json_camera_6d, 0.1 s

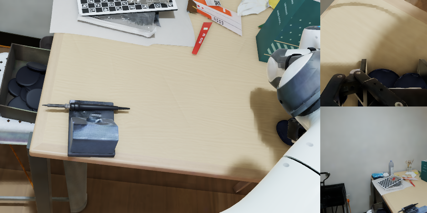R 422 108 1119, 7 88 46, -82 32 -48, 77. Camera 867, 26 -51 -82
{"arm": {"position": [0.422, 0.108, 1.119], "rotation": [0.575, 0.343, -0.743, -0.815, 0.319, -0.483], "gripper": 0.077}}

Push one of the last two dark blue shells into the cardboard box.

{"arm": {"position": [0.410, 0.075, 1.153], "rotation": [0.713, 0.244, -0.657, -0.671, 0.508, -0.539], "gripper": 0.077}}
